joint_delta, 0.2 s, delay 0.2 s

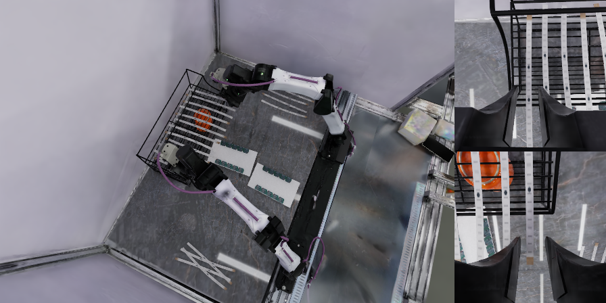R joints 12 125 126 -59 6 10, 509 -214 189, 54 0 -84, 0 -100 0, 34. L joints -19 129 130 -43 -14 -11, 568 153 210, 75 0 -66, -1 -100 -2, 27. Camera 305 291 1142, 12 -28 -95, -91 -42 1

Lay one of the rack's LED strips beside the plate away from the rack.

R500500500500500500499 L500515524508507500499
